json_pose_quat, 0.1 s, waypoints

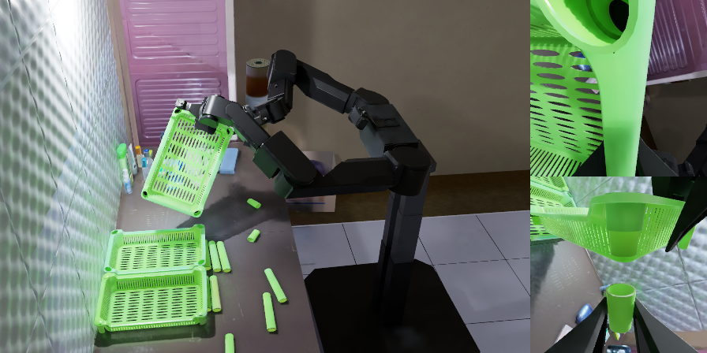R 623 -77 314, 94 20 -26, 32 -39 86, 24. L 703 -42 369, 19 -74 -64, -40 -66 64, 12. Base. Camera 728 1523 1223, -12 -82 -56, -99 14 0
{"right": {"position": [0.623, -0.077, 0.314], "rotation": [0.263, 0.627, 0.485, 0.550], "gripper": 0.024}, "left": {"position": [0.703, -0.042, 0.369], "rotation": [0.387, 0.894, -0.149, 0.169], "gripper": 0.012}, "base": [0.000, 0.000, 0.000]}

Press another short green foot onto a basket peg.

{"right": {"rotation": [0.264, 0.629, 0.483, 0.549], "gripper": 0.000}, "left": {"rotation": [0.385, 0.895, -0.148, 0.172], "gripper": 0.000}, "base": [0.000, 0.000, 0.001]}
